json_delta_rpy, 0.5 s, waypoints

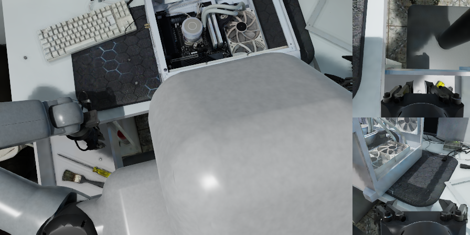R 300 -572 132, 70 40 -59, 50 -87 1, 89. L 258 233 -9, -9 -16 -98, -100 -2 10, 25. Camera 17 29 1056, 25 -6 -97, -23 -97 0

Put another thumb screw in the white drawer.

{"left": {"position": {"x": 94.2, "y": -88.0, "z": 67.1}, "rotation": {"roll": -4.0, "pitch": -3.2, "yaw": 0.3}, "grip": 0.29}}
